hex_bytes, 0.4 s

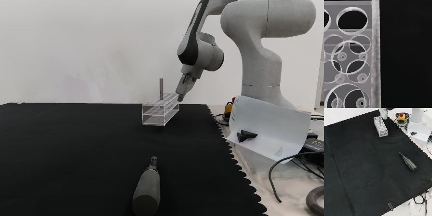R 80 188 1087, -34 93 10, 28 0 96, 5. Camera 272, 0 21 98, 100 0 0

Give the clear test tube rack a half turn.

9B68698B995F803490FFF
